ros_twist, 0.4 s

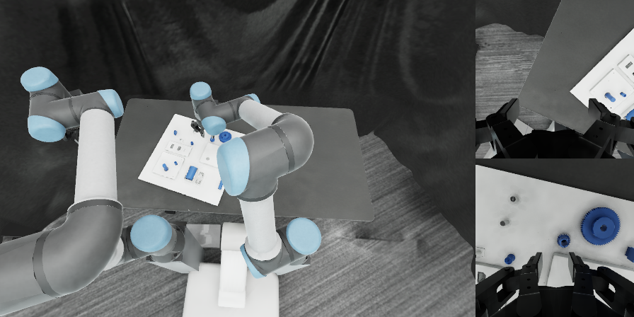R 471 111 75, 0 0 -100, -10 -100 0, 34. L 320 500 274, 0 0 -100, 42 -91 0, 85. Camera -164 -27 1056, 46 0 -89, 2 -100 1

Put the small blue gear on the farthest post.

right_twist: {linear: {x: 0.004, y: -0.005, z: -0.027}, angular: {x: 0.00, y: -0.01, z: -0.05}}
right_gripper: {position: 0.034}
left_twist: {linear: {x: 0.000, y: 0.000, z: 0.000}, angular: {x: 0.00, y: 0.00, z: 0.00}}
left_gripper: {position: 0.085}
